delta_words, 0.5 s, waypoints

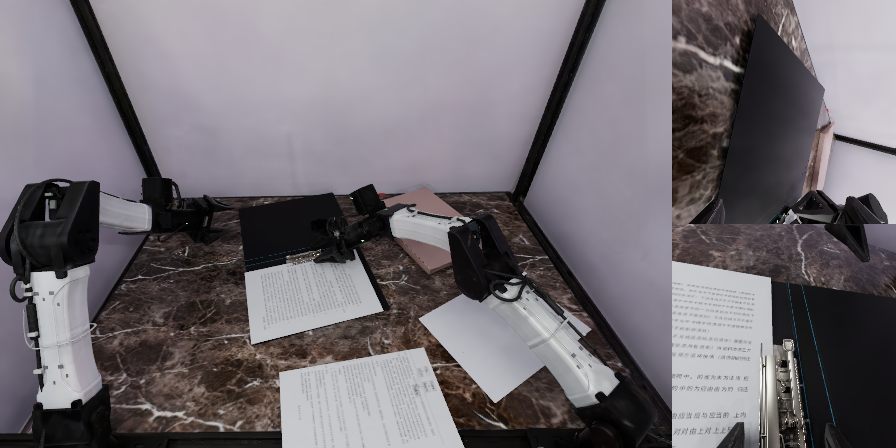R -65 633 649, -89 45 -7, -19 -22 96, 47. L -312 581 726, 65 47 60, 34 -88 33, 70. Camera 657, -2 64 77, 100 2 0

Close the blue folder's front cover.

R right 1 down 9 away 3 tipaway 0 open 1 L right 0 open 1
